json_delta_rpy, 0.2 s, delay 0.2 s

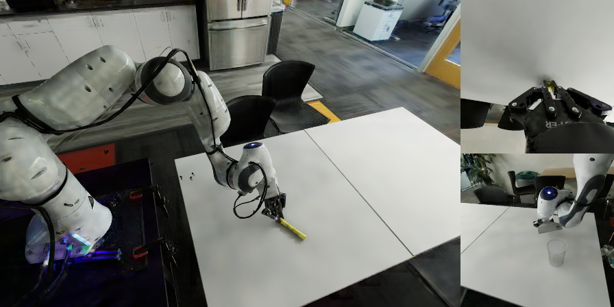R 642 -108 17, 22 -45 -87, 90 44 0, 18. Camera 295 -441 849, 25 64 -72, 94 -35 1

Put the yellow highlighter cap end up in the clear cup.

{"arm": {"position": {"x": -1.9, "y": 4.2, "z": 25.2}, "rotation": {"roll": 2.3, "pitch": 0.9, "yaw": -1.0}, "grip": 0.00}}
